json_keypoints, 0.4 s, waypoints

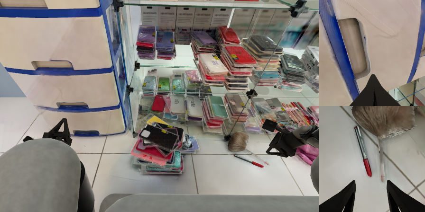R 427 -429 115, 20 22 -96, 74 -67 0, 42. L 477 440 217, 94 -1 34, -34 -14 93, 0. Base. Camera 67 58 713, 72 -1 -70, 1 -100 2
{"right": {"points": [402.9, -455.2, 229.8, 403.8, -408.5, 115.0, 449.5, -449.9, 115.1]}, "left": {"points": [364.3, 441.0, 176.0, 473.9, 438.6, 225.9, 480.6, 441.4, 207.2]}, "base": [0.0, 0.0, 0.000]}

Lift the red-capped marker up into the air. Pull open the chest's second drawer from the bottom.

{"right": {"points": [405.1, -444.8, 188.4, 403.4, -402.3, 73.3, 445.3, -432.3, 73.2]}, "left": {"points": [389.7, 437.8, 167.5, 499.3, 438.1, 217.2, 506.0, 440.6, 198.5]}, "base": [0.1, 0.0, 0.000]}
